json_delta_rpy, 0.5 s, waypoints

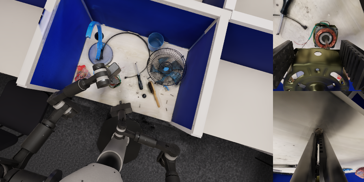R 423 57 19, 43 25 -87, -50 87 0, 3. L 561 128 233, 2 -9 -100, -85 52 -7, 55. Camera 435 -57 1228, 9 2 -100, 28 -96 0

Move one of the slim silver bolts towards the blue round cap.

{"right": {"position": {"x": 0.0, "y": -0.1, "z": 0.1}, "grip": 0.00}, "left": {"position": {"x": 2.4, "y": 29.4, "z": -9.4}, "rotation": {"roll": -0.6, "pitch": 1.5, "yaw": 1.1}, "grip": 0.44}}
